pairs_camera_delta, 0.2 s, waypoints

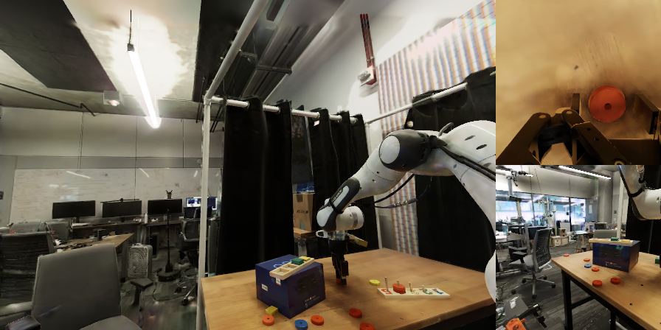R 398 489 854, 5 99 -15, -11 -15 -98, 53. Camera 389, -5 -99 15

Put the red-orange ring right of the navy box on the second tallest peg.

position x=+0 y=+0 z=+0 rotation rx=-0.1 ry=+0.0 rz=+0.0 grip=-3
